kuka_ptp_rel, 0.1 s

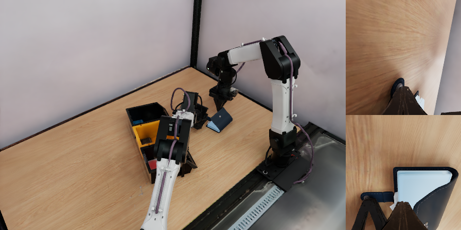R joints -8 108 76 -61 -7 72, 327 -330 54, -3 14 -99, -98 -17 1, 0. L joints -52 157 125 -4 21 -74, 368 -283 13, 18 -81 -56, 8 -55 83, 0. Camera -245 431 796, 58 -50 -64, -65 -76 0

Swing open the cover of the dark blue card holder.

R: PTP_REL {A1 -0.61, A2 -1.63, A3 -1.73, A4 -0.22, A5 0.03, A6 -0.61}
L: PTP_REL {A1 -0.02, A2 -0.07, A3 -0.11, A4 0.01, A5 0.05, A6 0.04}
L: GRIP(0.3)
